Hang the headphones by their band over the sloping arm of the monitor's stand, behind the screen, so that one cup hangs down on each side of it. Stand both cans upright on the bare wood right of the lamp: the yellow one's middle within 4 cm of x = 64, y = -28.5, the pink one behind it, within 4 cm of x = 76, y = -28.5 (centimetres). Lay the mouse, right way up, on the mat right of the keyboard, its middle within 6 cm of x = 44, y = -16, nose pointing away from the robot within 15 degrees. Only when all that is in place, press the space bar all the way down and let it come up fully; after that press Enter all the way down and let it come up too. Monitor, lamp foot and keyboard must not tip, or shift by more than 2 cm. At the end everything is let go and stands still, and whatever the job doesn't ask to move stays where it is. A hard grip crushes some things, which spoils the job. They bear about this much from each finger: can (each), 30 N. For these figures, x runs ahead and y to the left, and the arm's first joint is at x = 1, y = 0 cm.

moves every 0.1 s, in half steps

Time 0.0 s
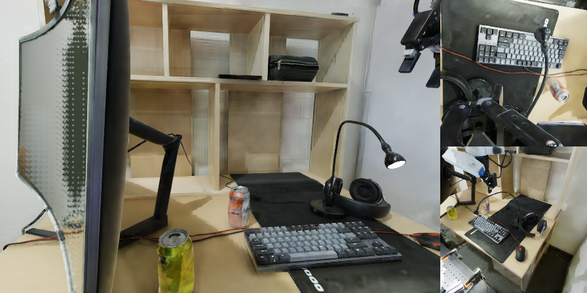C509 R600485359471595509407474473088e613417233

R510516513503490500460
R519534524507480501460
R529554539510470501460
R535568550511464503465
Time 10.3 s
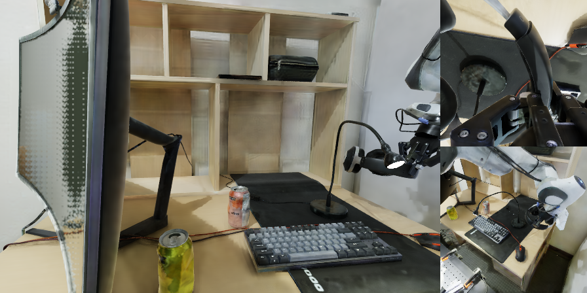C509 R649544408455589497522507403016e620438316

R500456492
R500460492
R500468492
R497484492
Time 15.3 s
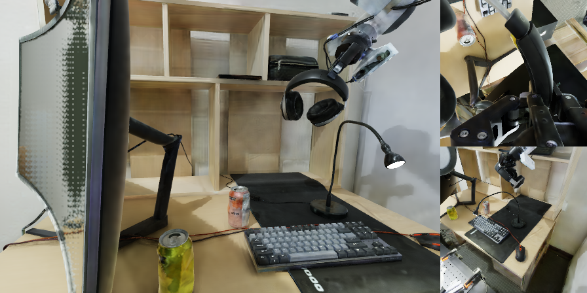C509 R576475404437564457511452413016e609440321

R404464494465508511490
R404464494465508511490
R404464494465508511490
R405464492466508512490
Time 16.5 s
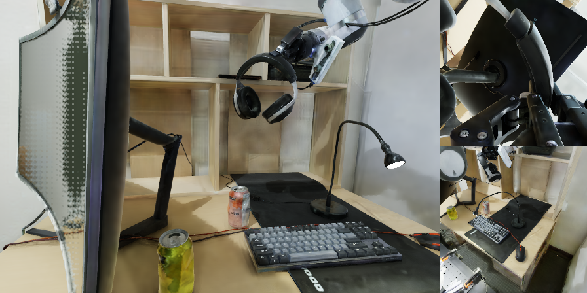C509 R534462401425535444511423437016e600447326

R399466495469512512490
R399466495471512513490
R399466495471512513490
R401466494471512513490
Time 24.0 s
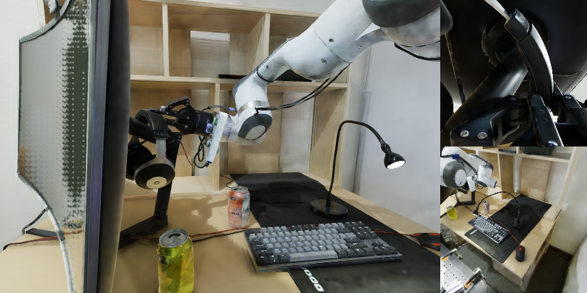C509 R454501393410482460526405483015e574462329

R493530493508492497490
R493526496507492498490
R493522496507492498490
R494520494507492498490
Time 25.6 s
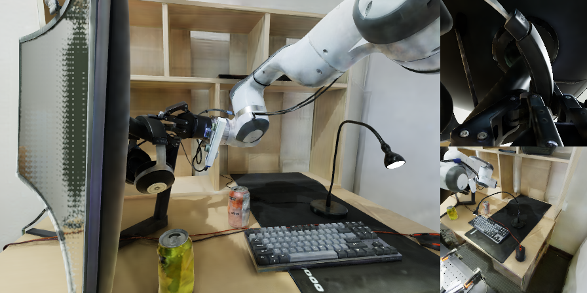C509 R453504393412485456526406480015e572467330

R501500499499500499524
R501500499499500499524
R501500499499500499516
R500502500497502497506
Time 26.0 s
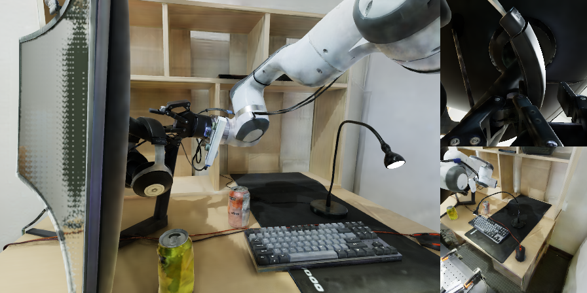C509 R454503392412484455527406480040e572467330

R499506501
R499508501
R499506501
R499506501
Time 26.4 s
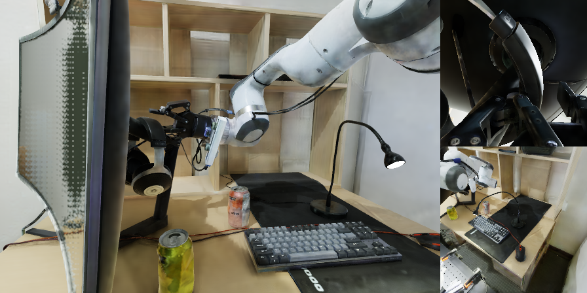C509 R454504392412484455527406481039e572466330

R499506501
R499504501
R500504503
R523506514
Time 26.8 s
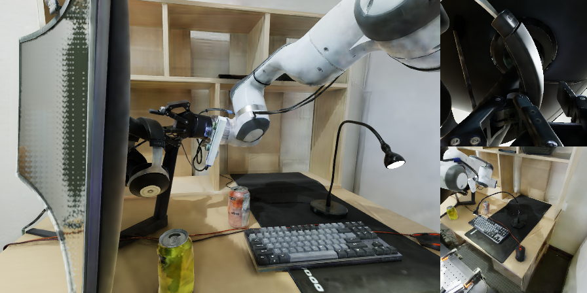C509 R454504392412485456526405481039e573466330

R546506524
R570504537
R586500541
R594496535
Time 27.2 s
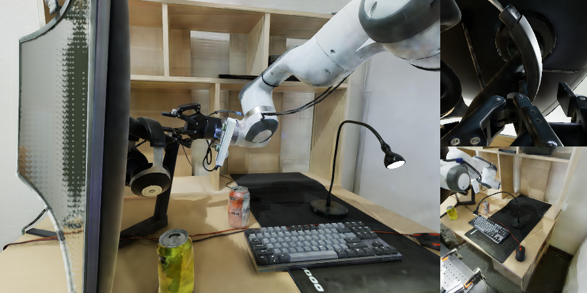C509 R462505399410485459524405481039e576465332

R595494531504494501500
R588504518515492493540
R582514507525490485540
R573524496535490478540
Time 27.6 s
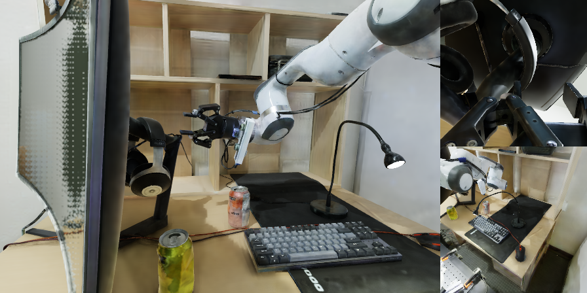C509 R475507404409492459519405476056e581464333

R568530490543490475536
R565536484548490474527
R565542484549492472518
R562548485550492471509
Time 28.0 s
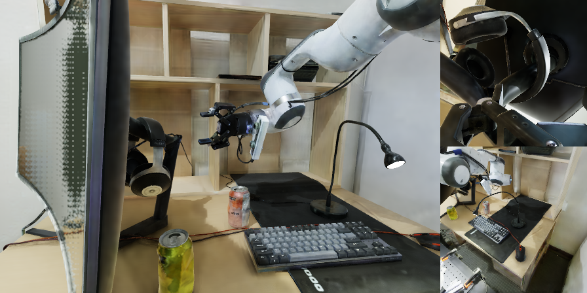C509 R485513405411513457507410457088e583458330

R559550485550492471500
R559550485550492471500
R559550485550492471500
R560548483550492471500
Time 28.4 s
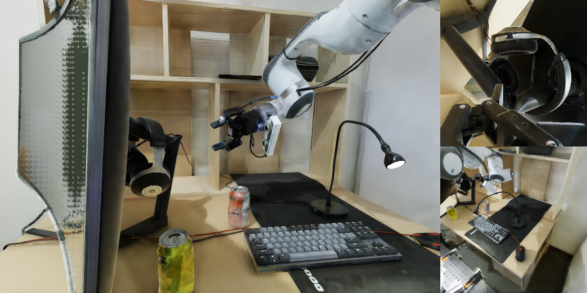C509 R495520405415536462495422438088e584449325

R560548483550492468500
R559548482550492468500
R559546482549492469500
R559546482549492469500
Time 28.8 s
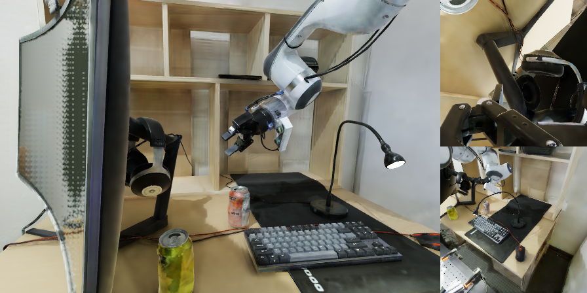C509 R504527406423557473483440422088e583440318

R560546483549490469500
R560546483549490469500
R560544483549490469500
R558542483547490468500
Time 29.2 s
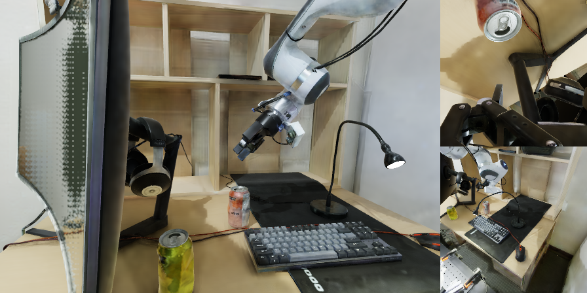C509 R515534406433573488475463410088e583433310

R558542483547488468500
R552540486545488471500
R546538486542488471500
R528546491535488475500
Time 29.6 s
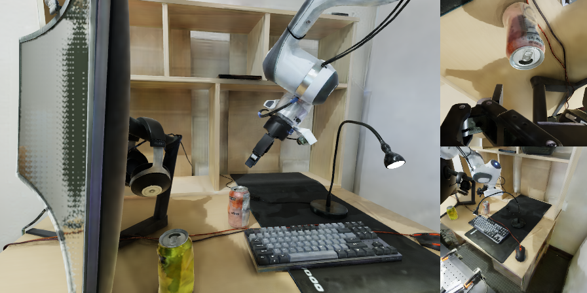C509 R524541406445583505472487405088e582428303

R508550494526488481500
R493548499519488485500
R482542505514490491500
R473536510510490496500
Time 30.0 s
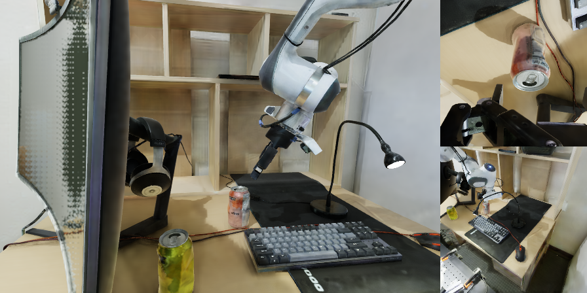C509 R527548404452587511472497404088e581427302

R466532515507490498500
R464530518506492500500
R461526518504492501500
R459524519503492503500
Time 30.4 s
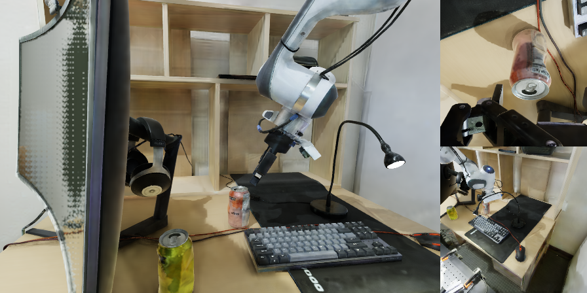C509 R526551404453588512473499404088e580428303

R458522521504492504500
R455522524504494504500
R457518525504494504500
R460514525504494504500
